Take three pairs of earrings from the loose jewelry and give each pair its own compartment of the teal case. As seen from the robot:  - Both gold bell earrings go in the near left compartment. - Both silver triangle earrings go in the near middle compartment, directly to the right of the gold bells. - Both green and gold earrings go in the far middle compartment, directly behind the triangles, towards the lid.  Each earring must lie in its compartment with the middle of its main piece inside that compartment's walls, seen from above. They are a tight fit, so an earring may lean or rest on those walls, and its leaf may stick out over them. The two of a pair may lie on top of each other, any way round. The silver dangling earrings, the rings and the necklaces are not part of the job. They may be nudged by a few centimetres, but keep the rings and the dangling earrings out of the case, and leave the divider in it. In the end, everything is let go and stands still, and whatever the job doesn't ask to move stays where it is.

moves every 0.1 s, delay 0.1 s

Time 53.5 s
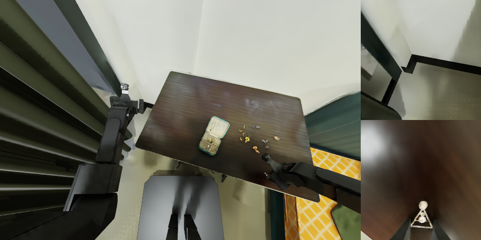C561 R604665262499600500581501559017e637555226 L433634350490555583599517501099e428610233

R503499499
R503500499
R503491499
R503481499
R496465500501507500500
R493450502502514500500
R472453512504516501500
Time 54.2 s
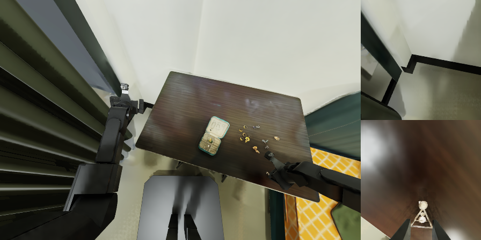C561 R604657263501600502589498546017e637555226 L433634350490555583599517501099e428610233

R451463518505516502500
R430479523506518506500
R420490526506518507500
R424493531507519506500
R428494529507519506500
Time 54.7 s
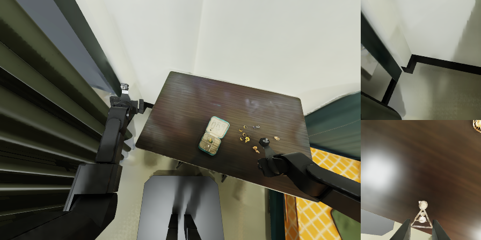C561 R581648274506599509599493511017e629569226 L433634350490555583599517501099e428610233

R431496524505518505500
R431496524505518504500
R433497526505518503500
R436501524503519503500
R440505524503519502500
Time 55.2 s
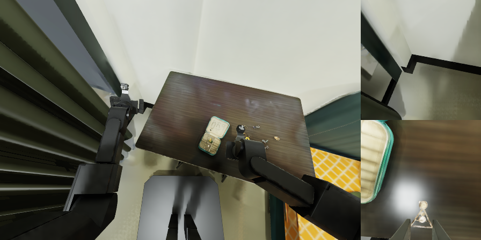C561 R550646287506598516596498473017e604595238 L433634350490555583599517501099e428610233

R443507524503519501500e438522543
R461520515502514500500e449520514
R479530510501509499500
R498530495497508500500
R504524489496505500500
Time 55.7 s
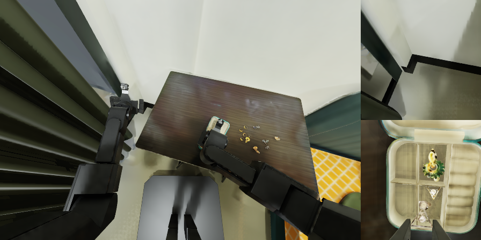C561 R535649293509597521588502453017e585602243 L436630348490555583599517501099e431606230

R506512493498503500500e493506480
R503505494e495503487
R501503493
R502503495
R502503495
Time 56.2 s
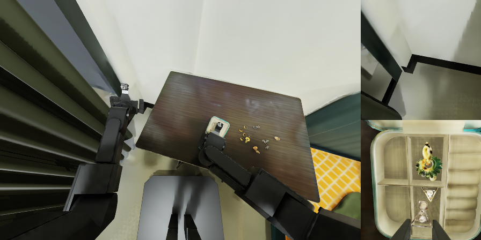C561 R536652293509598520588502452017e581604238 L436630348490555583599517501099e431606230

R502503494
R501502495
R501500498
hold
hold
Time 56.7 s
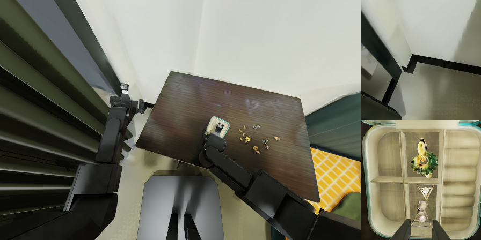C561 R536652291509598519587501451017e582604237 L436630348490555583599517501099e431606230

R500499500500500499514
R500499500500500499507
hold
Re498500497
Re498500496
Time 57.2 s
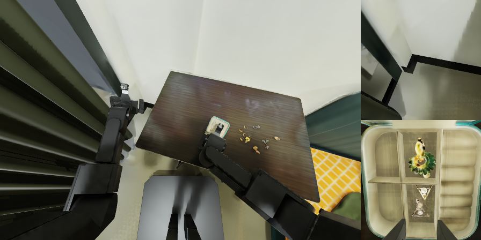C561 R537652292510598519587500451025e581604237 L436630348490555583599517501099e431606230

hold
R500501497
R501501498
hold
hold
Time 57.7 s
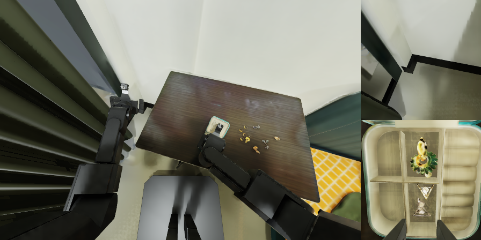C561 R536653291510598519587500451025e581605236 L436630348490555583599517501099e431606230

hold
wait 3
R501490500
R502482501
R517476506499496501510
R537471516500494501510e540483508
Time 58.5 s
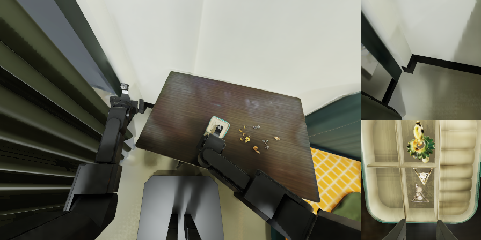C561 R535649288507599513588500452027e585603237 L436630348490555583599517501099e431606230

R561478519500495500507e552478497
R566486517499496501500
R570490514498496500500
R571492512497496500500
R570493512497496500500e553462497
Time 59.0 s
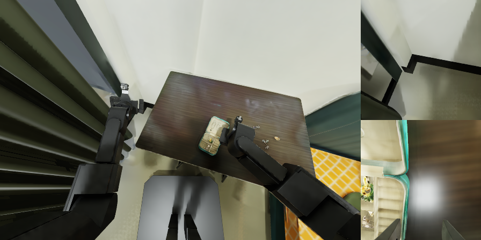C561 R562645295502600507592501462033e605593236 L436630348490555583599517501099e431606230

R571494512497497500500e551458500
R575498515497495497500
R571502518497497498500
R549516512497499498500
R530526507499501497500e504493507
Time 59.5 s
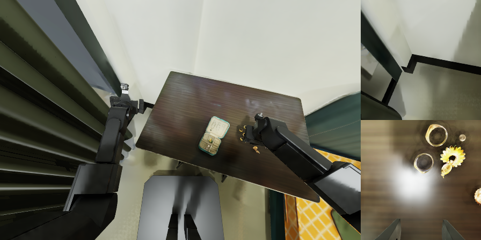C561 R589649299498600501595502470033e620581233 L436630348490555583599517501099e431606230

R512523503e499498508
R507514502
R502505504
R498500504
R497497505
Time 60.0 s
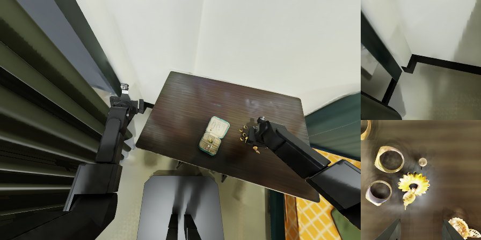C561 R593657298500600500595500468033e621580234 L436630348490555583599517501099e431606230

R498496505
R498496506
R498496506
R499497504
R499498501
hold
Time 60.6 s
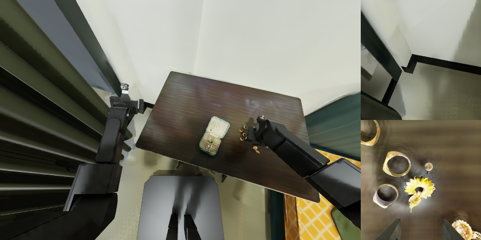C561 R593656299500600500595500469033e621580235 L436630348490555583599517501099e431606230

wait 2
R500503501
R500507501
R500509500
R499509499
R499507500
R500506501
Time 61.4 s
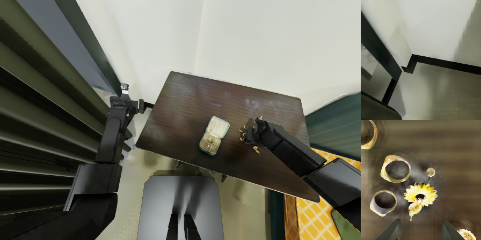C561 R593659300500600501595500469033e620581235 L436630348490555583599517501099e431606230

R500504503
R500503503
R501503505
R502502507
R502502508
